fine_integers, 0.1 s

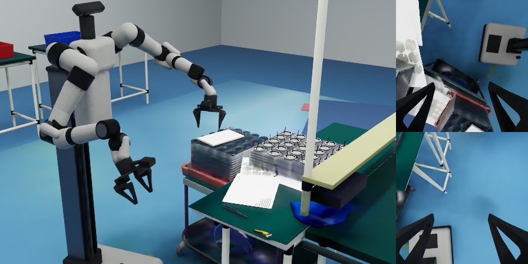R 468 -405 120, 54 -5 -84, -9 -100 0, 89. L 488 186 173, 4 -26 -96, -99 -12 0, 90. Base. Camera 1144 -1640 852, -34 88 -34, 93 36 0
46800,-40510,11985,29878,-1327,8793,8908,48848,18644,17270,22086,-19576,3024,8957,0,0,0

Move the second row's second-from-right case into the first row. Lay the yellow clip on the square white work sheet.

46801,-40530,12002,29872,-1329,8794,8908,48844,18624,17281,22087,-19577,3039,8939,940,166,19
